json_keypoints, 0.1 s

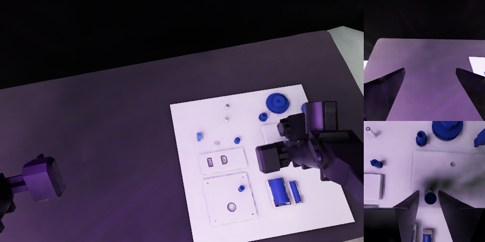R 336 -301 41, 37 0 -93, 0 -100 0, 32. L 352 245 267, 74 -2 -68, 0 -100 3, 86. Camera 157 -4 754, 40 -8 -91, -21 -98 -1
{"right": {"points": [290.8, -301.0, 152.2, 335.8, -275.1, 40.9, 335.6, -326.8, 40.8]}, "left": {"points": [264.2, 247.8, 348.2, 352.2, 192.2, 268.4, 352.7, 298.2, 265.5]}}

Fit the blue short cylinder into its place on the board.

{"right": {"points": [290.7, -300.9, 149.0, 335.8, -277.3, 37.8, 335.7, -324.6, 37.8]}, "left": {"points": [264.1, 247.8, 348.2, 352.3, 192.3, 268.5, 352.7, 298.2, 265.6]}}
